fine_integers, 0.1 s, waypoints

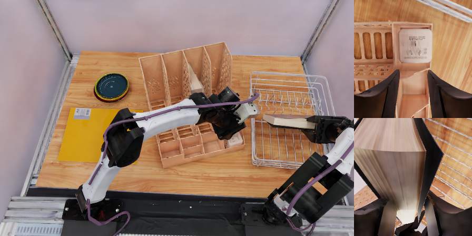R 269 -430 171, 67 7 -74, -74 6 -67, 36. L 268 -165 113, 16 -58 -80, -96 -27 1, 35. Camera -189 -7 953, 52 3 -85, 3 -100 -2
26896,-43018,17146,-17382,17902,-5982,3565,26836,-16530,11308,21276,-16009,6963,3549

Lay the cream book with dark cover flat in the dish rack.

26748,-43034,16583,-17356,17952,-5963,0,26918,-17137,10882,21270,-15957,7079,3616
